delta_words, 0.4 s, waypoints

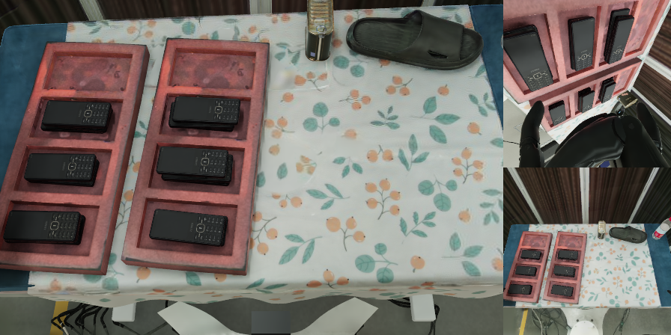R 423 677 328, -57 67 47, 7 -54 84, 105, tips -42 67 136, -47 160 135, -41 82 79, -53 83 61, -69 81 50. L -431 698 332, 52 73 44, 2 -52 85, 104, tips 41 68 134, 54 160 135, 53 77 89, 60 78 64, 75 77 52. Camera 890, -4 90 43, 100 4 0

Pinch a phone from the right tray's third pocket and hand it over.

R left 36 down 2 away 10 tipnear 3 ccw 3 tipleft 10 close 30t502512494i497483503 L right 32 down 6 away 21 tipnear 4 close 29t497511494i503482503
